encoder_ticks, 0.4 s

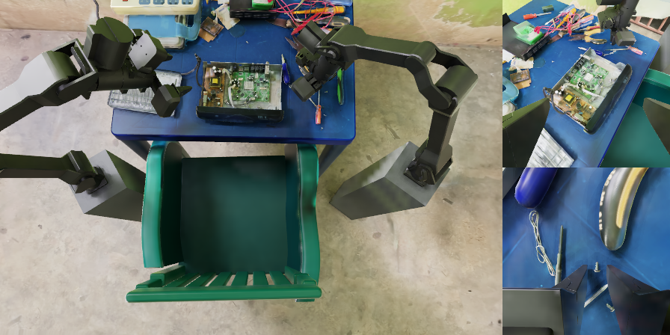R joints -5 117 81 -47 1 6, 284 -189 17, 10 8 -99, 64 -77 0, 17. L joints 1 71 73 -44 1 1, 186 173 268, 38 -64 -67, -86 -51 -1, 86. Camera -176 10 897, 22 0 -98, -2 -100 -1
1993,3374,2974,1510,2058,2117,17,2056,2856,2877,1548,2057,2064,86

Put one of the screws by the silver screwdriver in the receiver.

1992,3379,2971,1518,2058,2117,17,2056,2856,2877,1548,2057,2064,86
